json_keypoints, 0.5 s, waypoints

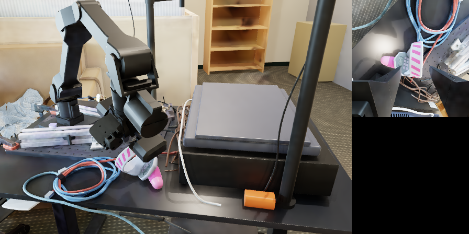R 341 -100 113, -24 31 -92, -91 26 32, 49. Camera 720 -547 459, -46 78 -43, 86 50 0
{"arm": {"points": [369.5, -137.1, 224.1, 372.6, -108.9, 102.5, 309.7, -91.3, 124.5]}}

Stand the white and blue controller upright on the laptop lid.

{"arm": {"points": [370.1, -133.5, 203.6, 367.1, -102.7, 82.5, 304.2, -85.9, 108.6]}}
